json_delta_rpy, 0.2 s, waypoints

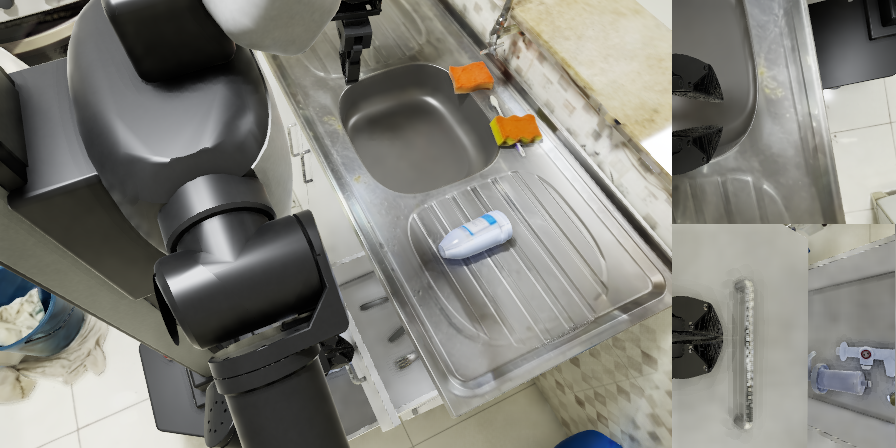R 124 -223 -91, 66 1 -75, -1 100 0, 0. L 351 296 101, -2 10 -99, 20 98 9, 22. Camera 23 -383 819, 19 43 -89, 91 -40 0

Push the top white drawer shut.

{"right": {"position": {"x": 55.9, "y": 0.9, "z": 4.7}, "rotation": {"roll": 0.2, "pitch": -1.2, "yaw": -0.2}}, "left": {"position": {"x": -0.1, "y": 0.2, "z": -0.1}, "grip": 0.25}}
